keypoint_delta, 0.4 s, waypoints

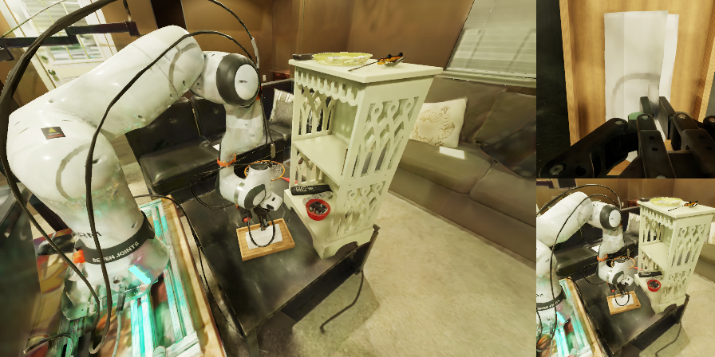R -46 740 641, 0 100 1, -31 -1 95, 9. Camera 824, -2 58 81, 100 3 0

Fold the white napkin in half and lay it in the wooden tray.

R496536524499499506505499490
